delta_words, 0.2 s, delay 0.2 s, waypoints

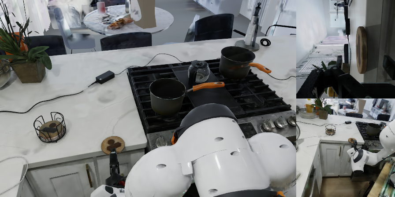R -135 756 592, -16 0 99, -1 100 0, 66. Camera 767, 0 62 79, 100 -1 0

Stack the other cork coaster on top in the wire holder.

R right 2 down 5 away 13 tipnear 1 cw 1 close 1
